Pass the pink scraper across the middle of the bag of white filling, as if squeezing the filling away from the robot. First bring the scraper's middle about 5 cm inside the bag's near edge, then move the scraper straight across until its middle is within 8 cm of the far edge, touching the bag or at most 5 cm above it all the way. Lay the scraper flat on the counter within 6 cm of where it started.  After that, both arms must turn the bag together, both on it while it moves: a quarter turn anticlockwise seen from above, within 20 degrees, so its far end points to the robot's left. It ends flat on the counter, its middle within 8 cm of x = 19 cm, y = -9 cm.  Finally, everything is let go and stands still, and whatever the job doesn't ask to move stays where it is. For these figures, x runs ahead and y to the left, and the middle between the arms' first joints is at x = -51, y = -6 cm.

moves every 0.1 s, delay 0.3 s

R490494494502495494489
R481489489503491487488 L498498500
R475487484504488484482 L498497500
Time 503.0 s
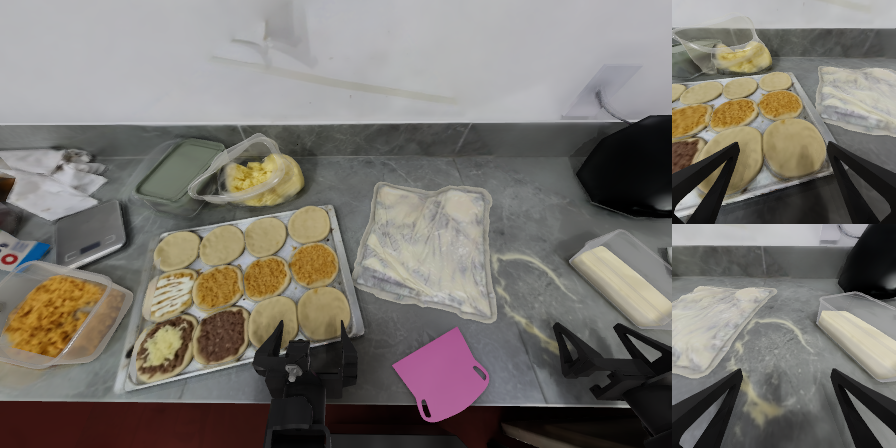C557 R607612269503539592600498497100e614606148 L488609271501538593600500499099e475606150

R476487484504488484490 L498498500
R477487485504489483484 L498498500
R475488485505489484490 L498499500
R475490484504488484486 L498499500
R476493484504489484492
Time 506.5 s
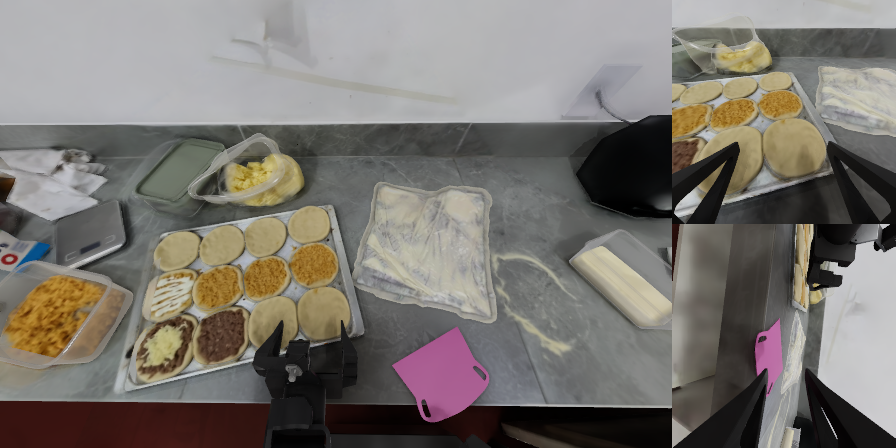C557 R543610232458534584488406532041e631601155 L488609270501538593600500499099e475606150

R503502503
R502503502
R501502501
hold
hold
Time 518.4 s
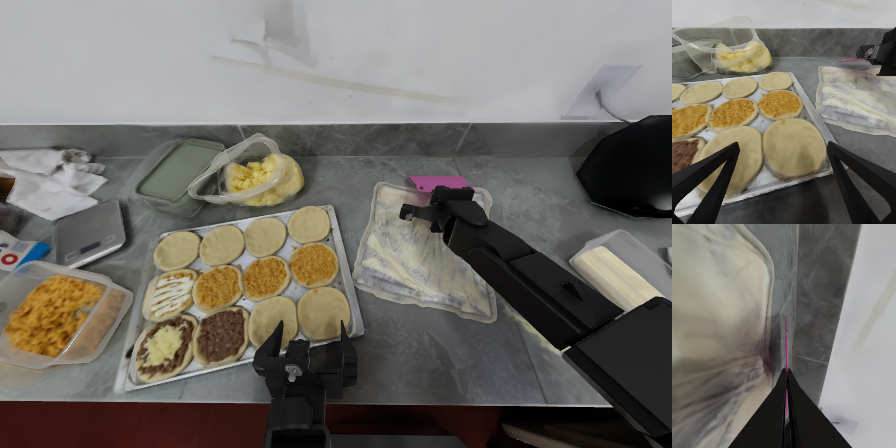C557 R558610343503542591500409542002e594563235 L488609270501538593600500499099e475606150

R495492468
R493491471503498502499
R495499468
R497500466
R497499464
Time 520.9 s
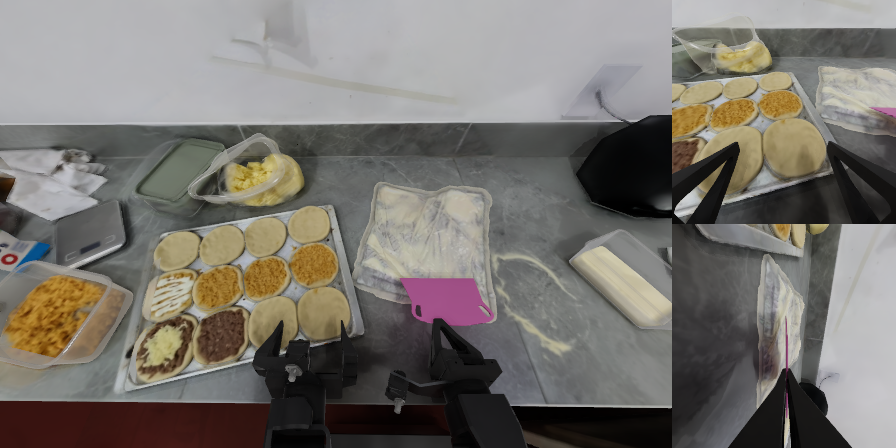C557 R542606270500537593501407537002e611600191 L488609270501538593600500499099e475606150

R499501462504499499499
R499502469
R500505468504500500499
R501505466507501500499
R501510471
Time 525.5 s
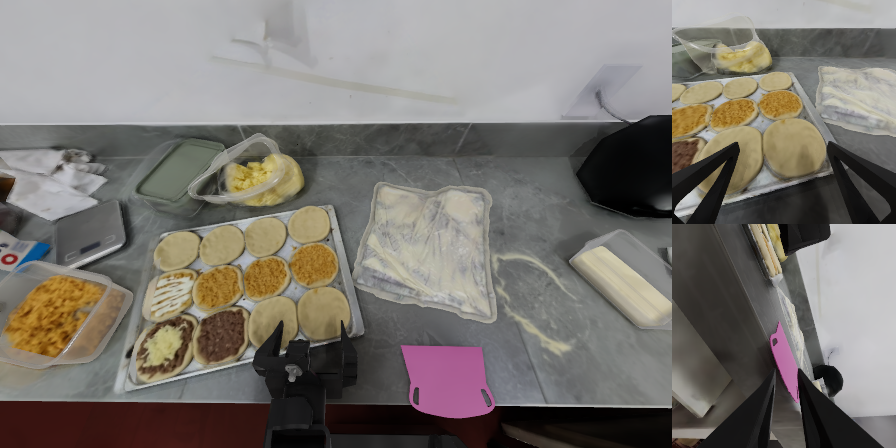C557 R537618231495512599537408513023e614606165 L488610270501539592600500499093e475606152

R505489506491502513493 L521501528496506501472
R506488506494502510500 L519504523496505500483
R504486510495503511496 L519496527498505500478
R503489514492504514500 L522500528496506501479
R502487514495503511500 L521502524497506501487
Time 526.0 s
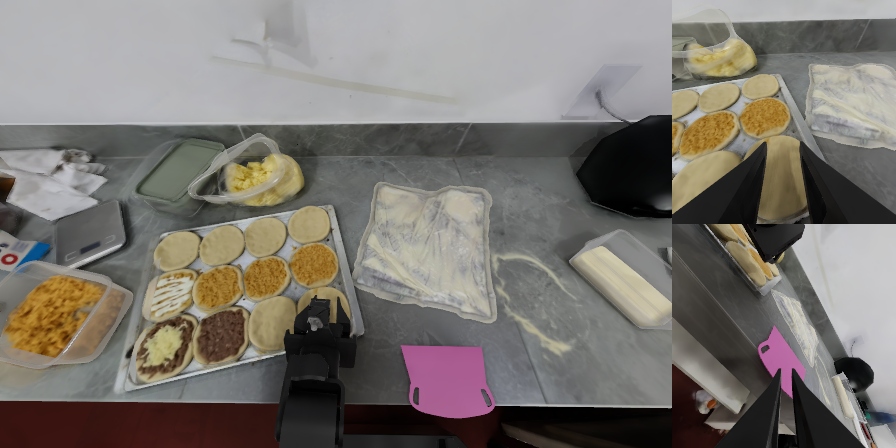C557 R537612232493523597557421523011e614606164 L495608282508543590600501491036e476606164

R499484518496504512496 L521498526498506500493
R500489520493505514500 L524502528496506500493
R501489517496504510500 L522505523496505500500
R503491519496504511500 L524499526497506499496
R504497521493506514500 L525502527496507500500
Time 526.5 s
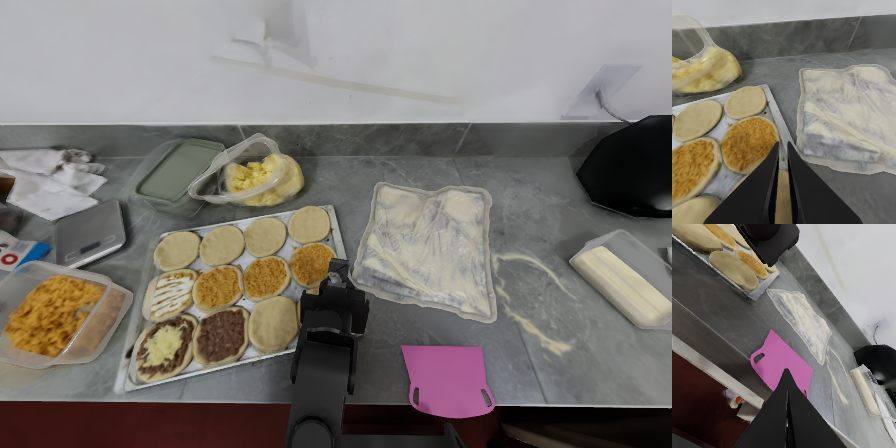C557 R538610237492534594572437529000e613606166 L502607293514547587599503483005e476604178

R504494520496506510500e490502502 L522504523496505500500
R505496522496505510500 L523501525497505500500
R510502525493506513500 L526505527496507500500
R512499524496506509500 L523507523496506500500
R512498527497506509500 L522503524497505500500
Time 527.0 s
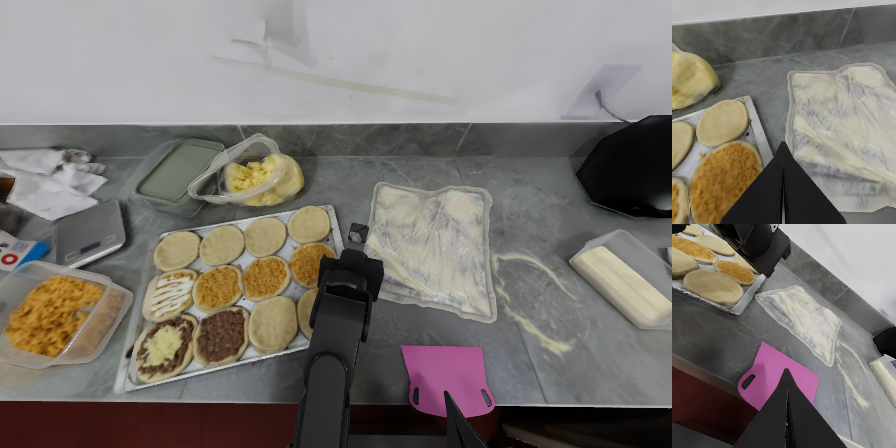C557 R538607246492541591585455528000e609606169 L510607305520551583597503475000e478600193

R513505529494507512500 L524507525496506500500
R516503528495507508500 L523509522495505500500
R516503529496507508500 L522505522496505500500
R516507530495507510500 L522508522497506500500
R519507532495507509500 L522510523496505500500
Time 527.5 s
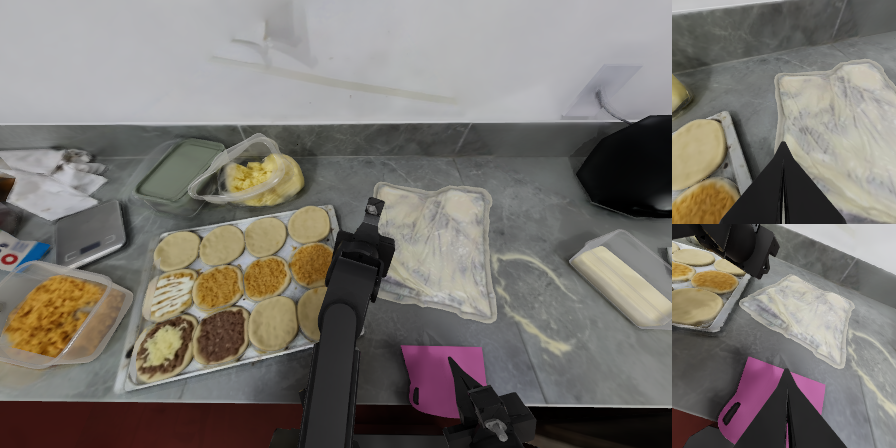C557 R544608258492548587594475522000e607606172 L517609317526556578594502467000e481594205

R513503521497504505500 L516506513497503500500
R510504516498504503500 L515505509497503500500
R508507515497504504500 L514505509498504500500
R510507518497504504500 L515507510497504500500
R510504516498503504500 L515501510498503500500
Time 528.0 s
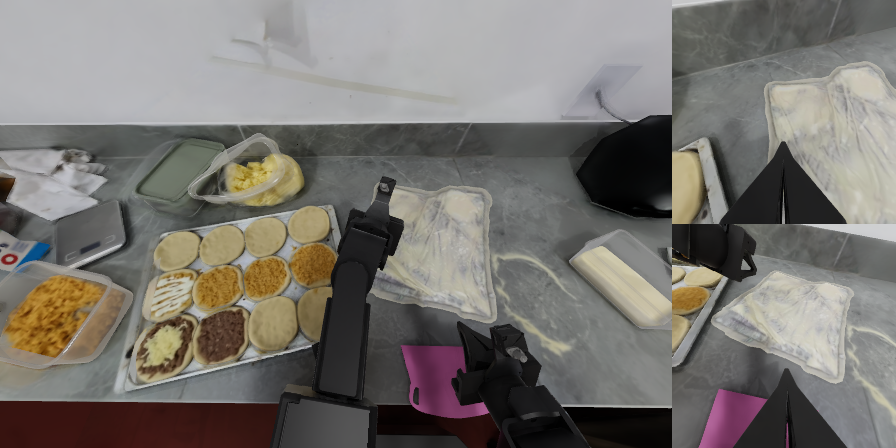C557 R551610269493552585598490515000e607605178 L524611326530559575592501462000e483586217

R508504512498503503500 L514501508
R506504509498502502500 L513503505
R504503509498502503500 L511503504499502501500
R504502509499502503500 L511501504499503501500e501490510
R504503509499502502500 L511499505
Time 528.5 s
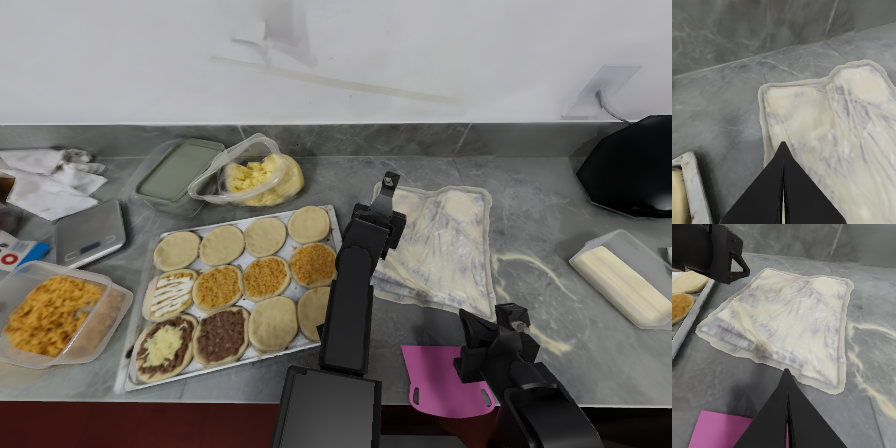C557 R554612275493554584599496510000e606604180 L527613330533561572591500459000e485582222

R504504508498502502500 L507499506
R503503506 L503501504
R502501504 L504501502
R500501502 L504500501
R501501502 L505498501
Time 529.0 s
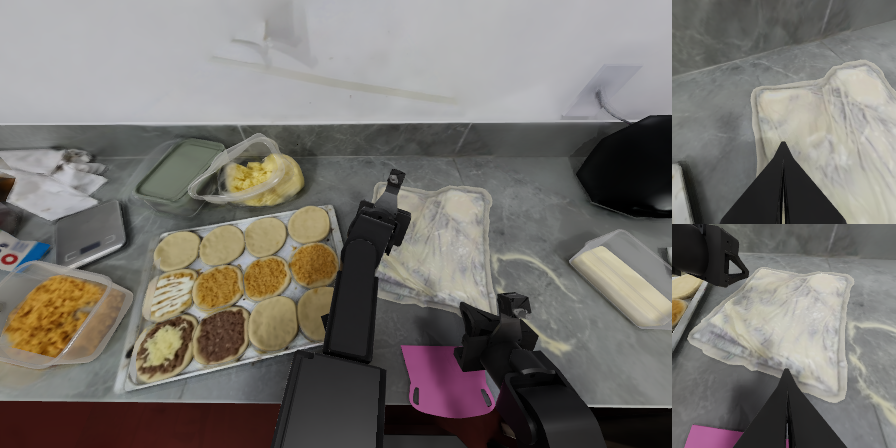C557 R556613278494556583600500508000e606604182 L529614332534562571590500457000e485579225

Re503498504 L505497501
L505497501
L505498501
R500502499 L504499500
R500502499 L503500500
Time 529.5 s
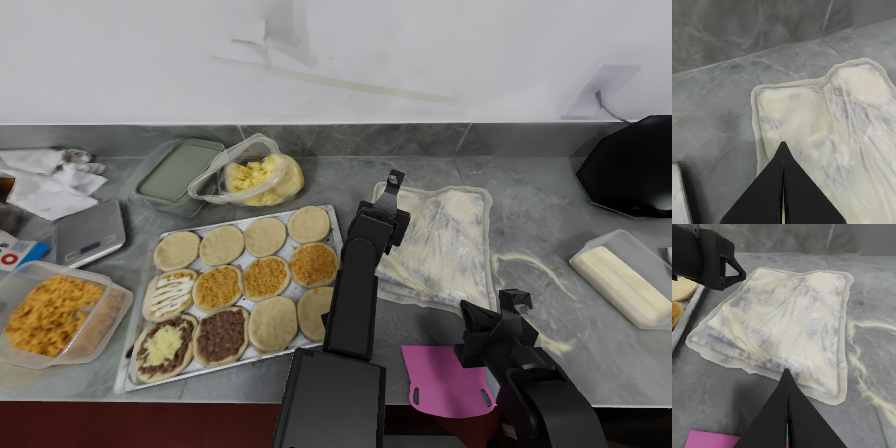C557 R556613279494556583600501507000e606604182 L529614332534562571590500457000e485579225

R501502499
R502501499
R502501500
hold
hold
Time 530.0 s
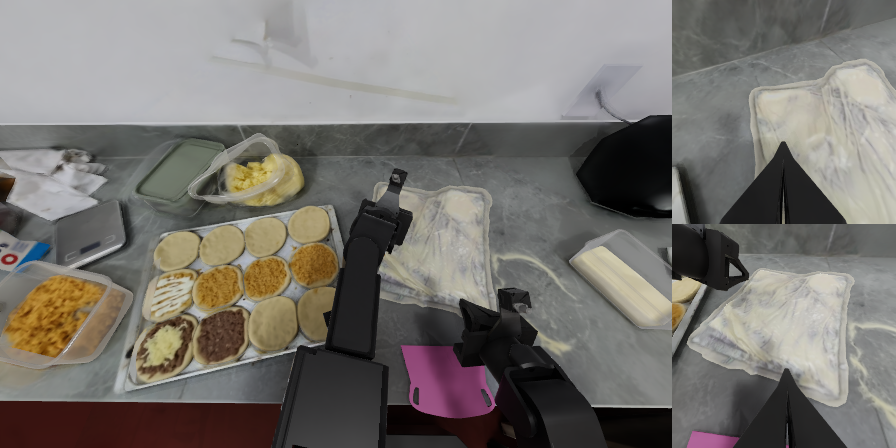C557 R556612279494556583600501507000e606604183 L530614332534562570590500456000e486578226

hold
R502508503 L500508500
R504515507 L500516500
R506514505 L500515498
R506512505 L500515497
R506509507 L501512499
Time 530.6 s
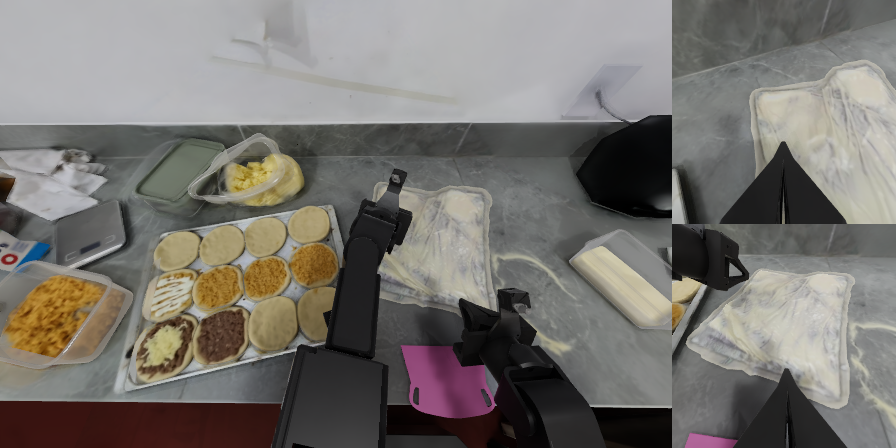C557 R556614280493555583600501508000e606604183 L530615333534561571590501456000e486578226

R507510507 L501514498
R507508507 L500512499
R505506506 L500511498
R505506506 L500514496
R505507504 L500513496
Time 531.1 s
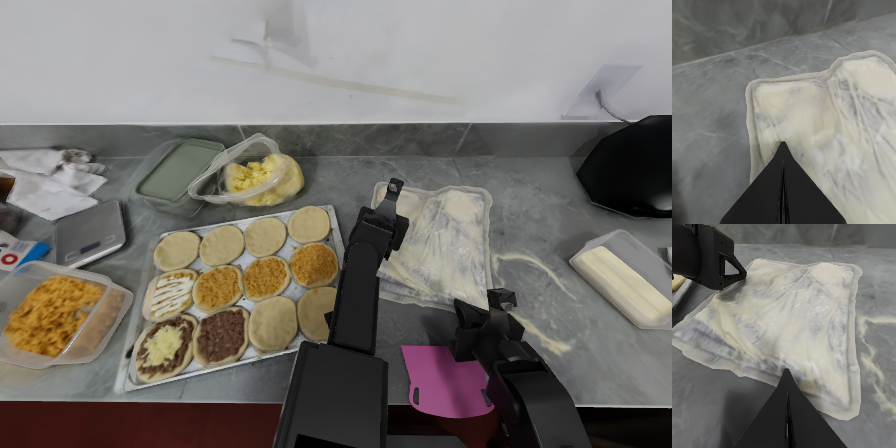C557 R557620282493556582600501508000e607604183 L530620333534561572590501456000e487577227

R506509504 L500514496
R506512503 L500517495497500500500
R506512502 L500517494497500500500
R506511501 L500516493496501500500
R506509500 L500514492496501501500
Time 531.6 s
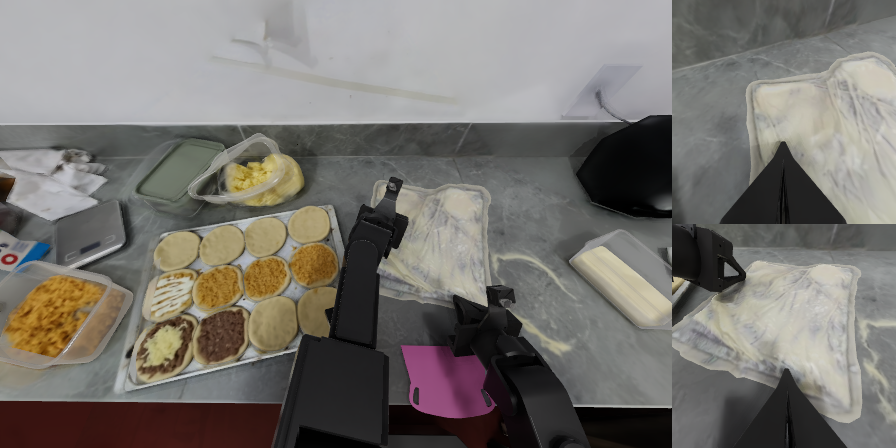C557 R557621284492554584600501508000e607603184 L530620334534559573590501457000e487576228

R505509500 L500514492497500501500
R505509499 L500514492
R505509499 L500514492
R505508499 L500514492
R505508500 L500514492
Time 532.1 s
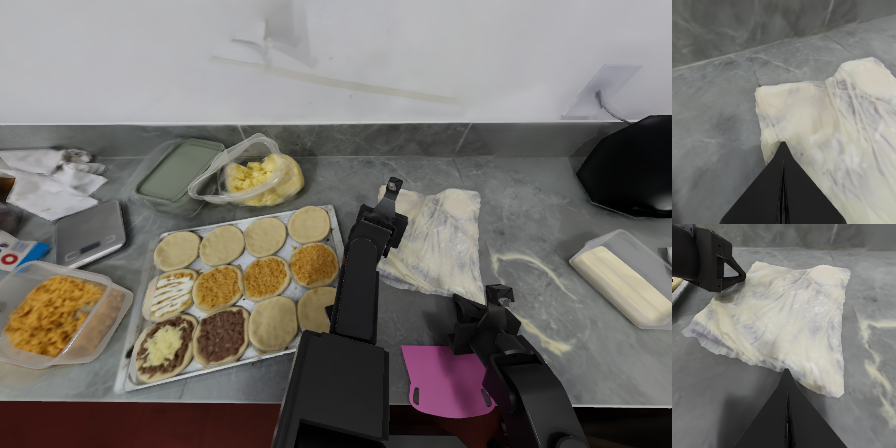C557 R558621284492554584600501508000e607603184 L530621335535560572590501456000e487575229

R505508500 L500513493
R504507500 L500513493
R504507499 L500512493
R504507499 L500512493
R504507499 L500512493
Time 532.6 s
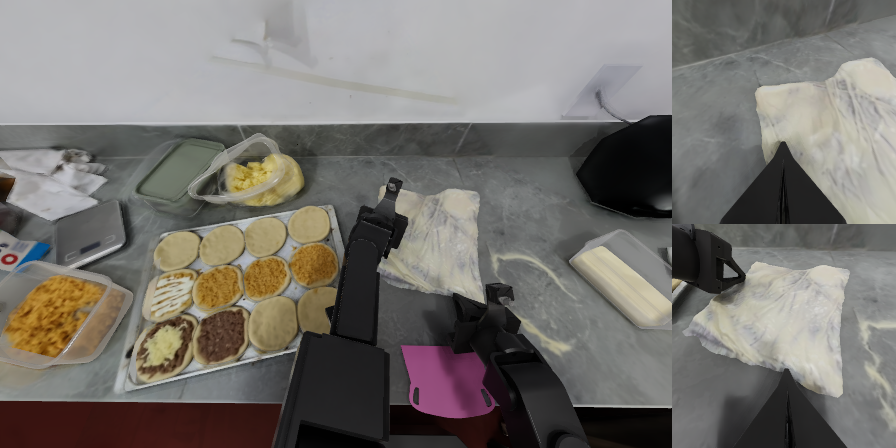C557 R558621285492554584600501509000e607603184 L530621334535560573590501456000e487575228

R504507499 L500512493
R504507499 L499512493497500500500
R504507499 L499512494497500500500
R504507499 L499512494
R504507499 L499512494
R504507499 L499512494
R506507500 L499511492
R509508500 L499510491
R513508501 L499510490
R517508502 L498510489
R522508503499500499500 L497510488497500500500
R525509503 L495510487
R529509504498502498500 L495510486
R530509504498502498500 L495509485
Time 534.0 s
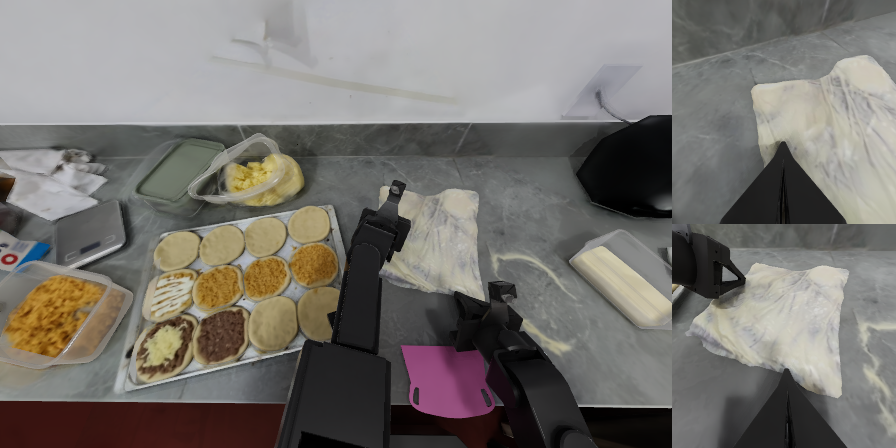C557 R559621286491554584599502510000e609603185 L532621332535560572590501455000e487578226

R532509506498501498500 L493509484498499500500
R534509507498501498500 L492509483
R535509509498502497500 L492509482498499501500
R534510510498501497500 L491509482
R532510512 L491509481497499501500
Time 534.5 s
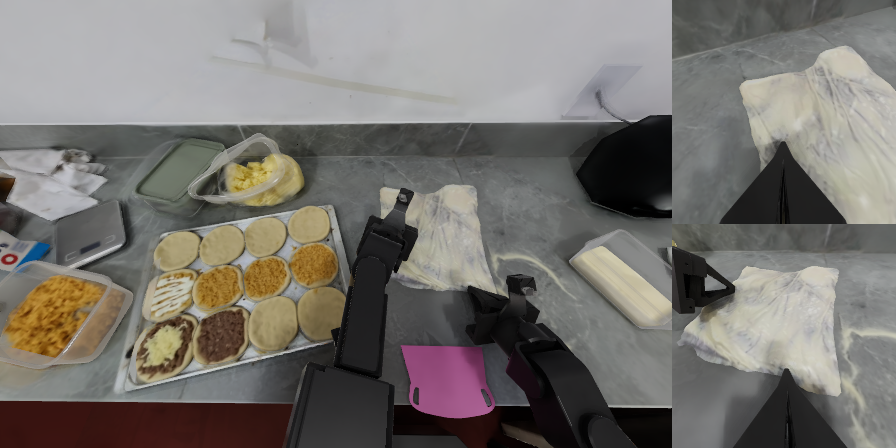C557 R568621289489553584599503512000e615601185 L535621326536561571589501454000e487583221

R532510513 L492509481e489511484
R530511514 L493509481
R528511514498501499500 L494509481
R527511514 L498509480
R528512514498501498500 L500509480498501502500
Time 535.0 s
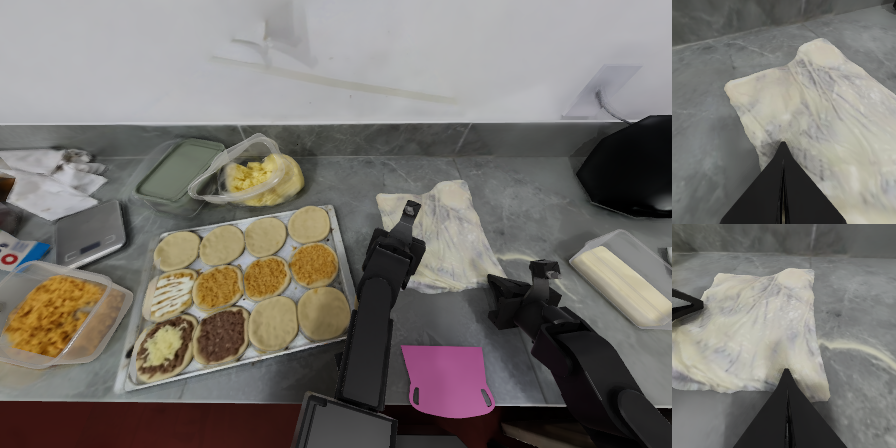C557 R579621295488553584599501513000e623598188 L537621319537562570589499454000e486589214

R525512515498500498500 L502509481498501502500
R524512515497501498500 L504509481498501502500
R522513516497501498500 L506509481498500502500
R520513516497501498500 L507509481497500501500
R519513515497501498500 L510510481497501501500
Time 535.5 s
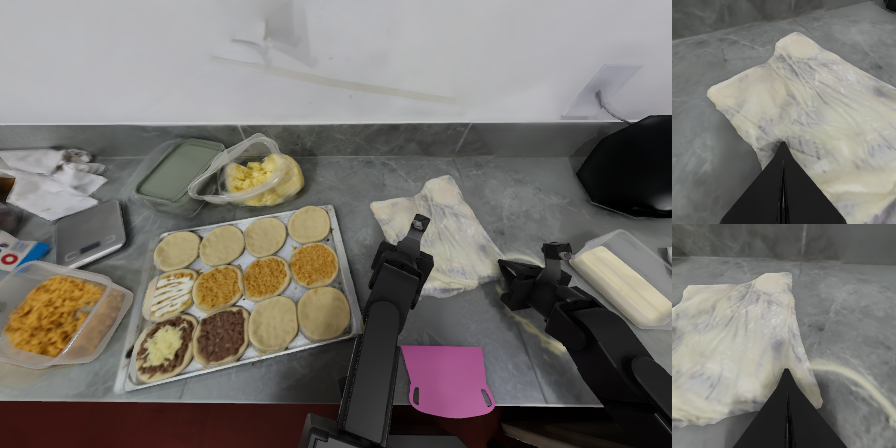C557 R588621303486552584599501515000e627594193 L539621311537562569588500453000e486593208

R518513515497501499500 L512510481497501501500
R515513515497501499500 L513509481497501501500
R513513515497501498500 L515509481e500504492
R509513514497500499500 L515510482e499503494
R506513514 L514509483498502502500
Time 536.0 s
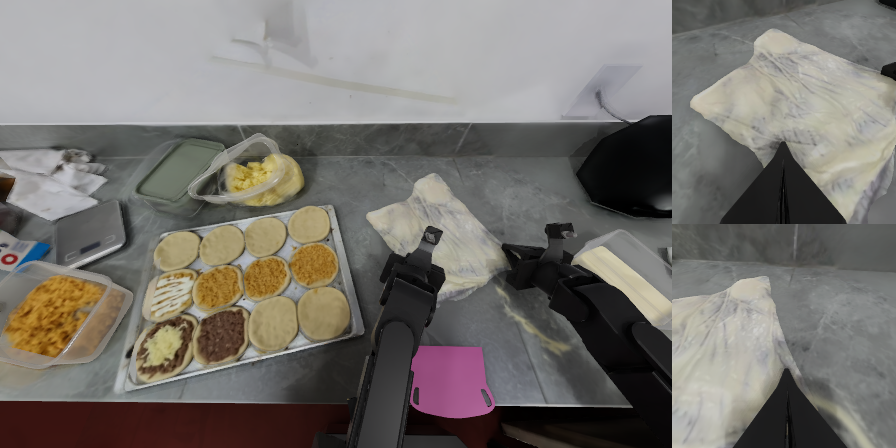C557 R593621313486552584599501516000e628590201 L543621304536563569588500453000e487596203

R502513514 L512509485497501501500
R499513514 L512509485497501501500
R492512514497499500500 L515509485497501501500
R488512513497498500500 L516509485498501501500
R486512512498497500500 L517509487498502501500e503501499
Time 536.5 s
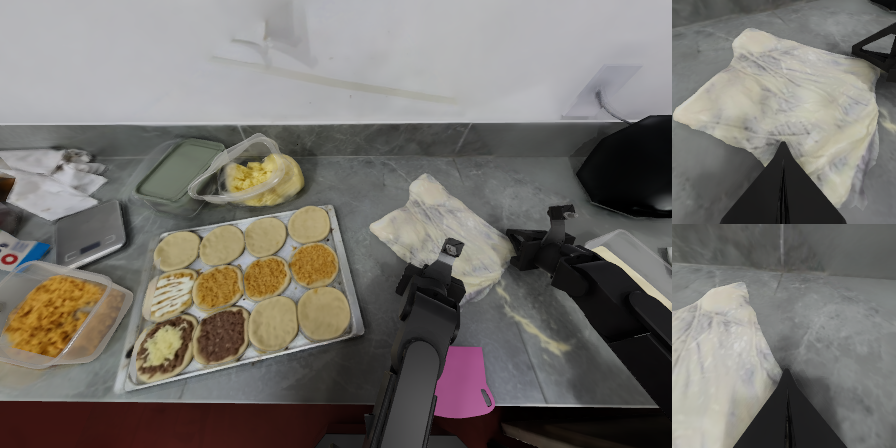C557 R599621323487552584599500515000e628584209 L549621299537564568588500452000e489597201

R483511512498497500500 L517509487497502501500e501499501
R481511511497498500500 L516509488497502501500
R478511511497498500500 L514509491497501501500
R477511509498497500500 L516509491497501501500
R476510508498497499500 L518509491497502501500
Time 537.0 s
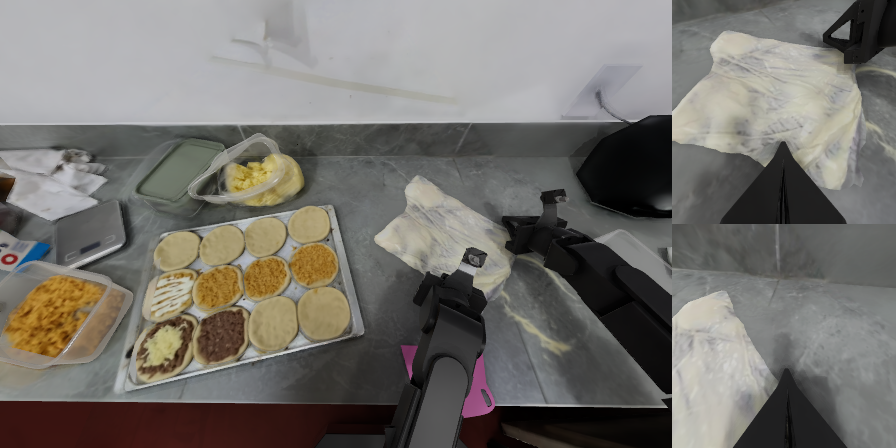C557 R600621332487552584599500516000e625578218 L556621294537564567588501452000e492598200

R476510506498497499500 L515509493497502501500e501497507
R475510505498496499500 L512509495e499496508
R477510502498496499500 L507509497498502502500
R479510499498497499500 L501508500
R481506499498497499500 L499504502
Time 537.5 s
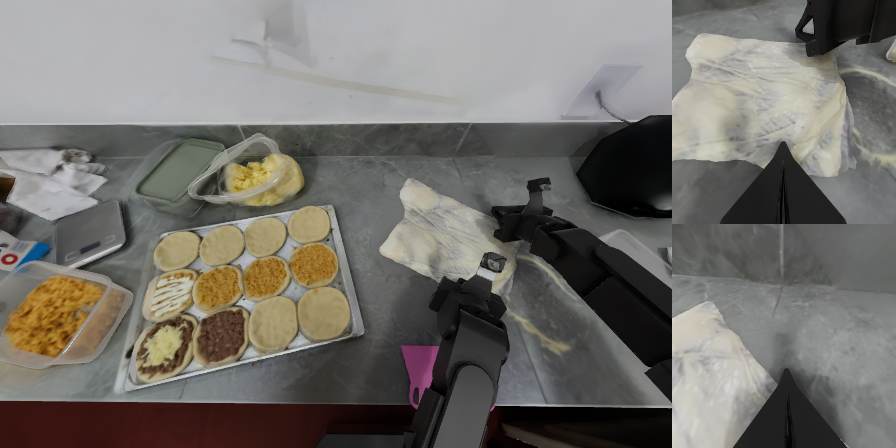C557 R596621339486552584599501516000e619572226 L564621291538565566587499451000e495598200

R482503500498497499500 L498501505
R483496501498497499500 L498493507e493491515
R484489502499497500500 L497487509e491490518
R484477500501497500500 L497474508502501502500
R485466499502497500500 L492463509503499501500
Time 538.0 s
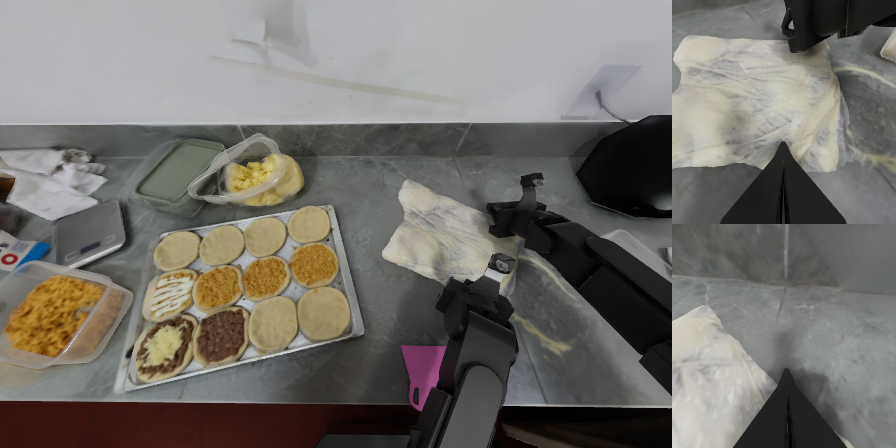C557 R594621341486554583599501516000e616568229 L566621291538567564587499450000e495597202

R486470501505496501500 L493465511505499499500
R494480503505498501500 L496470513507500498500
R495491501503499500500 L495478513506499499500
R494493501 L494479513506499499500
R493493501 L494479512505499499500
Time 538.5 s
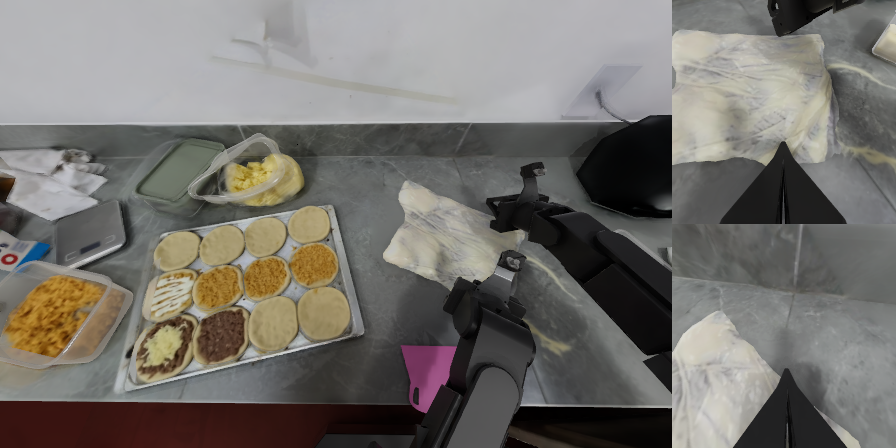C557 R591615340484556581598500519000e618570228 L567619288537571560586498449000e495596205

R494494500 L494480512505499499500
R495496500 L496483511505499499500
R497498500 L498489507
L498496502
L498499502
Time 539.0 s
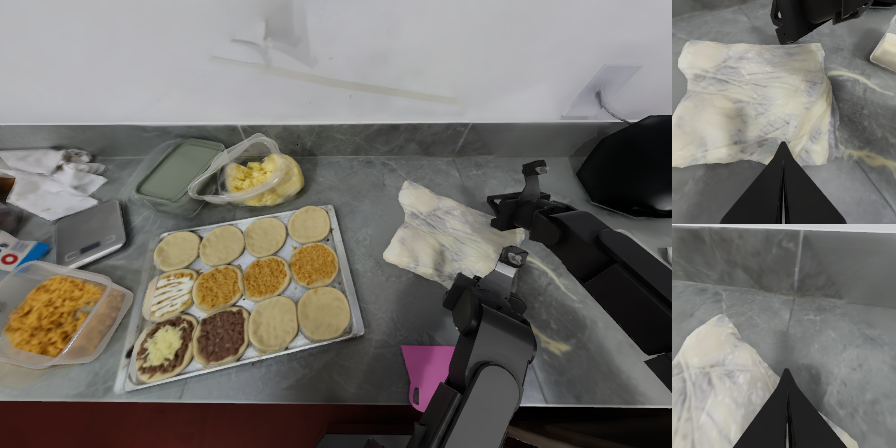C557 R590613340484555582598500519000e618570227 L566615290537569562586499449000e494595206

L498498502
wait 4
R500486494500500500540 L495489495500500500540
R501474487500500500540 L489479489500500500540
R502461478503499501540 L479471479501500499540
R505457472503500501540 L473471471501500499540
R503463473504499501540 L473481471501500498540
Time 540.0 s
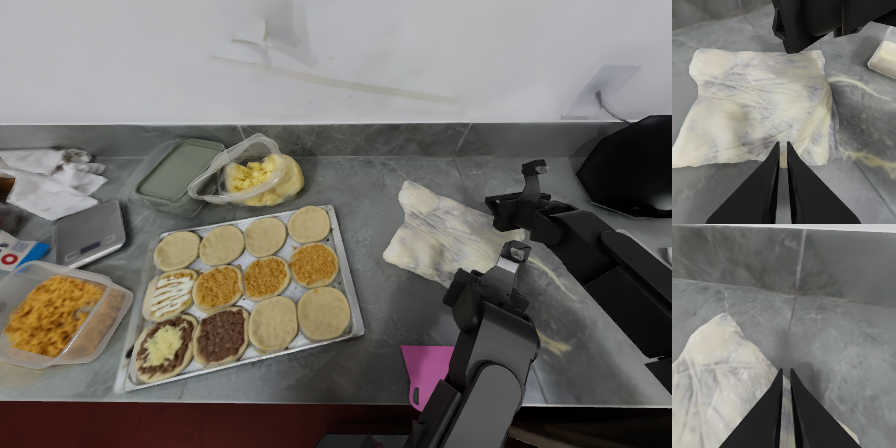C557 R589611338484556581598500519019e619572225 L565611290537568563586500450018e492595206

R499472479504499502540 L479487478501500498540
R499481484502499502527 L485491483500500498528
R501487487501499501513 L489493486499500499515
R503491490 L491497488499500499505
R504493492 L492498490
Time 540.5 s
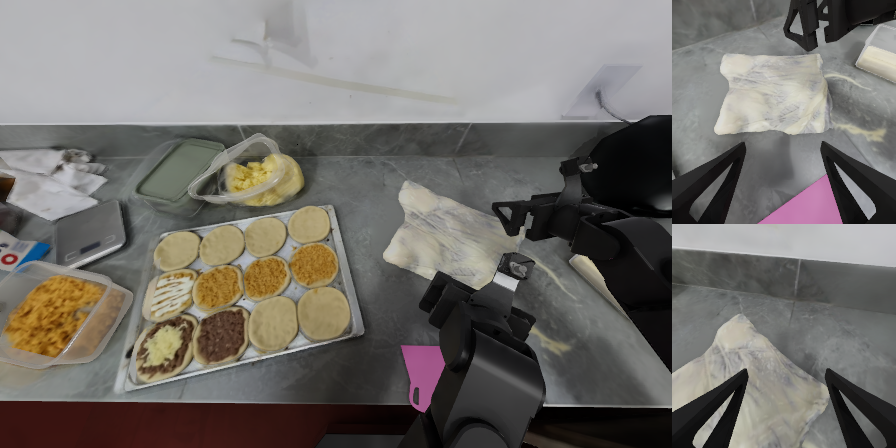C557 R591599326484555582598499520092e627580215 L553600280537567564586501449090e482597200

R502494493 L492501491
R503495494 L493502492
R503496495 L494501492
R504496495 L494501492
R504497494 L494502492
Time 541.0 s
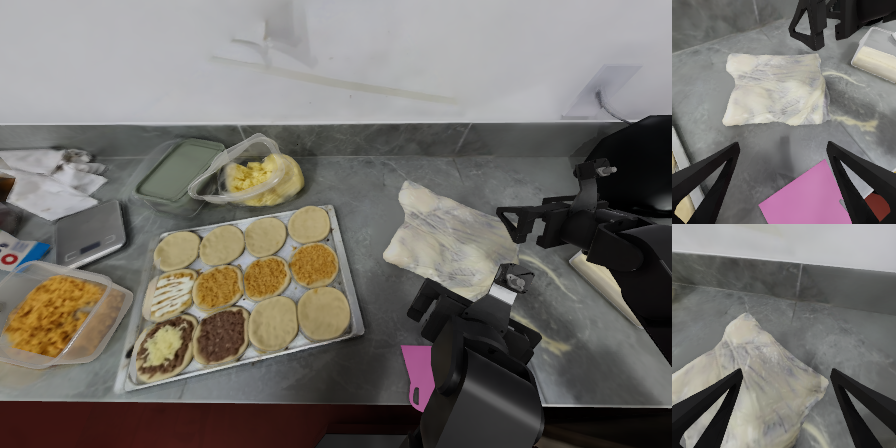C557 R590595321483555582598499521099e629582211 L549598276537567565586501449099e479598197

R503497496 L495503494
R503498498 L497503496e495500499
R503498500 L499503497e496499500
R503499500 L499503498
R503500500 L504503496
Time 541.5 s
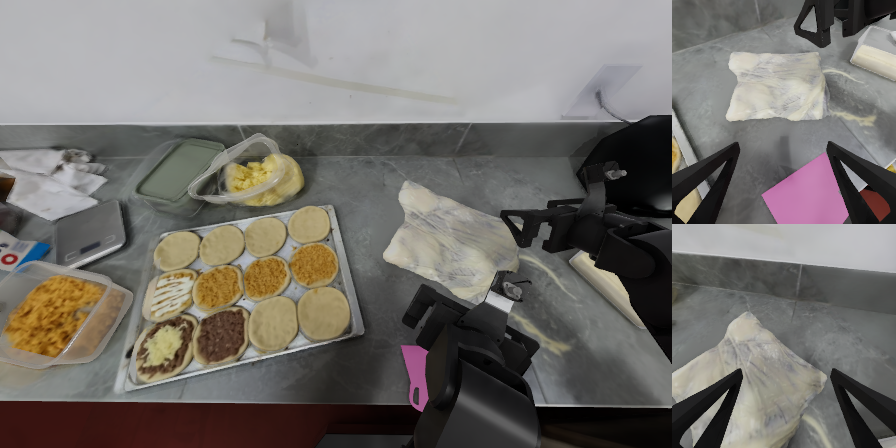C557 R591594319483555582598499521099e630583209 L547597274537567565586501449099e476598195

R503500500 L504503496
R502500500 L504502498
L503501499
L502500499
hold
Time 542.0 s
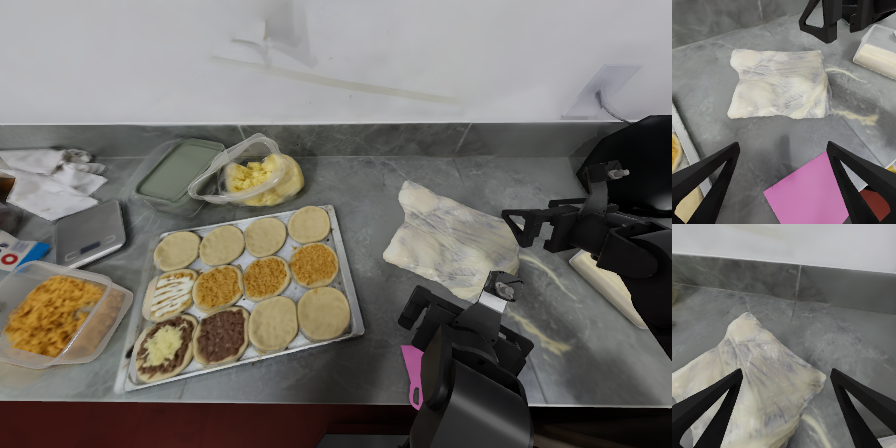C557 R591594319483554582598500521099e631583209 L546598274537567564587500450099e475598195

hold
hold
hold
hold
hold
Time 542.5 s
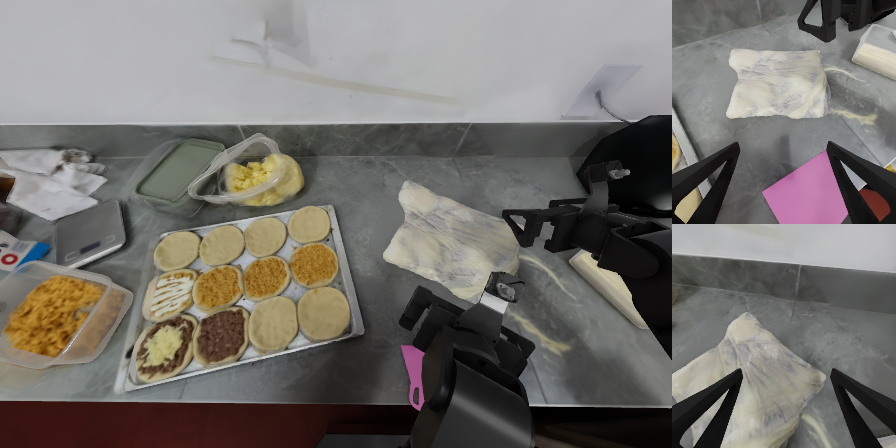C557 R591594319483555582598500520099e631583209 L546598274537567564587500450099e475598195

hold
hold
hold
hold
hold
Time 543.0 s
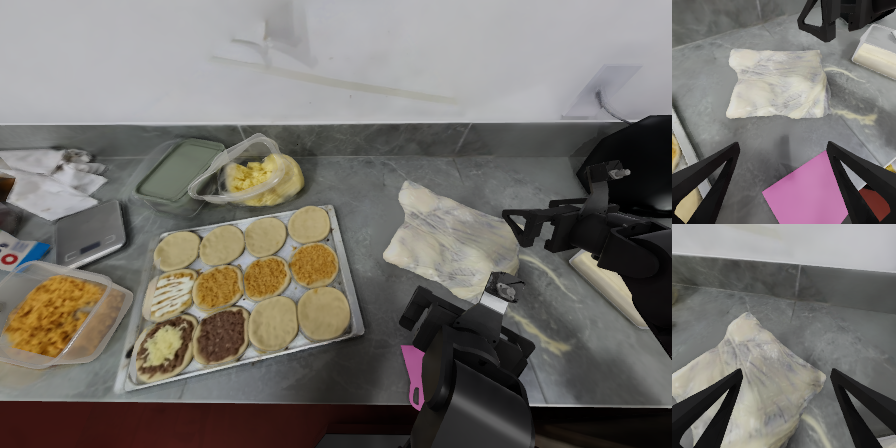C557 R591594319483555582598500520099e631583209 L546598274537567564586500450099e475598195

hold
hold
hold
hold
hold
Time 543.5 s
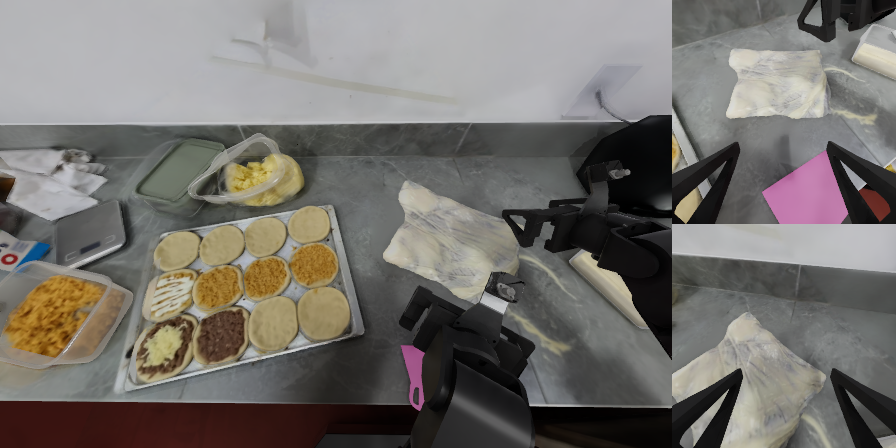C557 R591594319483555582598500520099e631583209 L546598274537567564586500450099e475598195

done
